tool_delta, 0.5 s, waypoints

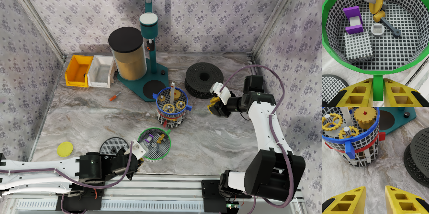R 203 703 395, -62 68 40, 54 0 84, 22. L -104 778 190, 44 78 43, 67 3 -74, 9. Camera 877, -1 88 48, 100 2 0

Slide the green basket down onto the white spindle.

R500500500500500500501 L662490359510503490491
